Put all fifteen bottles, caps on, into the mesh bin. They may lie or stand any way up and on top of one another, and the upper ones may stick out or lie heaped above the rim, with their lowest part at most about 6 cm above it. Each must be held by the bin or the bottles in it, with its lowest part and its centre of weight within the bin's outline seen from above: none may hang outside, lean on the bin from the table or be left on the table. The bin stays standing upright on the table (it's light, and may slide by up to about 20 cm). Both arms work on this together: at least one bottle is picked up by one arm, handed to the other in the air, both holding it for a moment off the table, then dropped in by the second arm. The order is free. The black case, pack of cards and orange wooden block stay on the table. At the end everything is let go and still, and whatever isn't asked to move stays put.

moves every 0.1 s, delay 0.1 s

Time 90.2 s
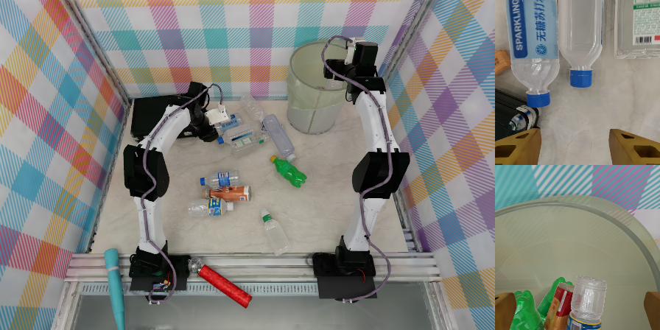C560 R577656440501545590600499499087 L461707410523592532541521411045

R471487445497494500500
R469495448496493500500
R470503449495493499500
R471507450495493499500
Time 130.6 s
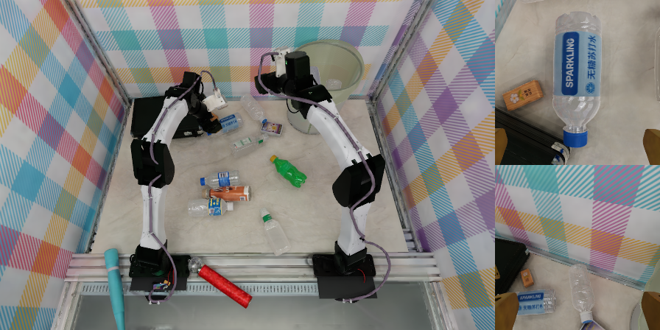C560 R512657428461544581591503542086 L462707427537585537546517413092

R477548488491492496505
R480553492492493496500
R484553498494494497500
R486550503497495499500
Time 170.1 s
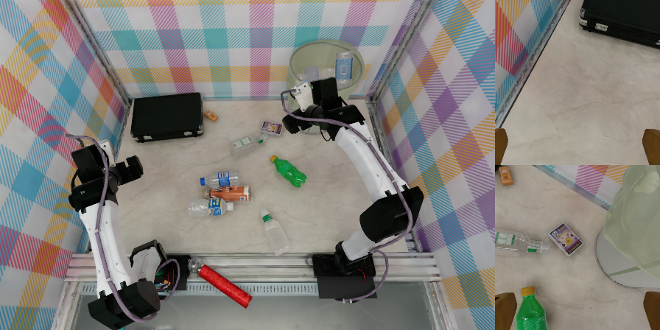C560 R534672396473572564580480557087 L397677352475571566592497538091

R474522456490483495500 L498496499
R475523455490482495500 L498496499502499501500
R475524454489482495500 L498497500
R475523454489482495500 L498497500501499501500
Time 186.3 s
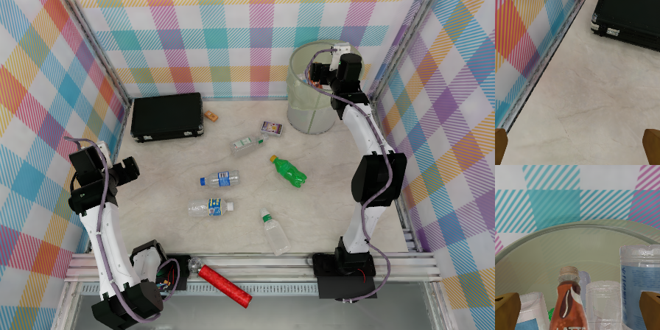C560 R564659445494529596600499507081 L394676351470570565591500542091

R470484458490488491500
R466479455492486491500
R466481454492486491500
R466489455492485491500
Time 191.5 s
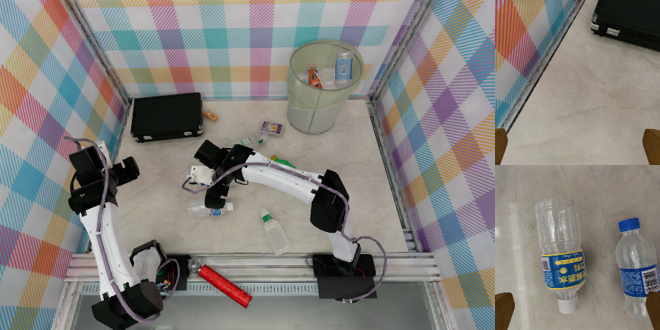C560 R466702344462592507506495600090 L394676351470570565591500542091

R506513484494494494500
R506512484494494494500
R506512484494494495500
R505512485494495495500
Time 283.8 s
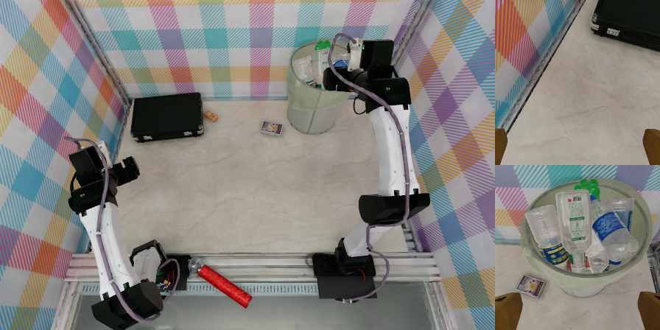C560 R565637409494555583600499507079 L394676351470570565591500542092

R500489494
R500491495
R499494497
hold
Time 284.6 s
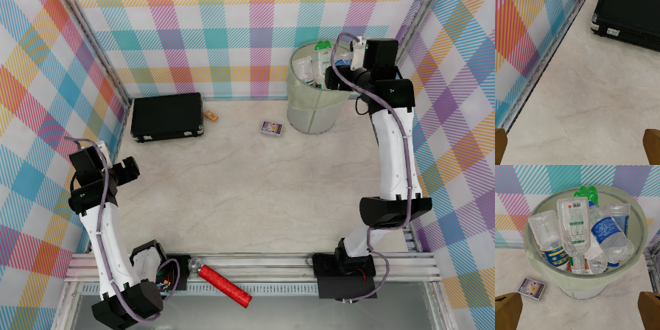C560 R566634407494553585600499507079 L394676351470570565591500542092

R499502501
R499502501
R500502501
R500502501
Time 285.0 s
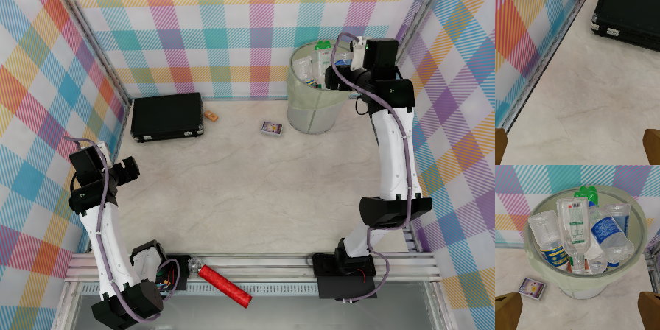C560 R566634407494553585600499507079 L394676351470570565591500542092

R500502501
R499502501
R500502501
R500502501
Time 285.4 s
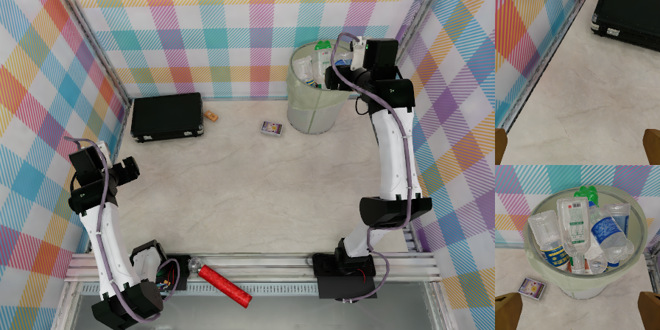C560 R566634407494553585600499507079 L394676351470570565591500542092

R500502501
R499502501
R500502501
R500502501
R500502501
R500502501
R500502501
R500502501
R499502501
R499502501
done
